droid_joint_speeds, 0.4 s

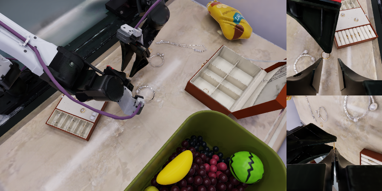R joints 24 99 56 -16 -40 35, 275 -44 96, 10 76 -65, 4 -65 -76, 1. L joints -35 99 41 26 46 24, 262 -15 83, 6 -93 -37, -100 -8 2, 34. Camera 543 -255 622, -30 34 -89, 75 66 0

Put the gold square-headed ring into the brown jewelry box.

[0.00, 0.00, 0.01, -0.01, 0.00, -0.01, 1.00, 0.00, 0.00, -0.01, 0.01, 0.00, 0.00, 0.61]
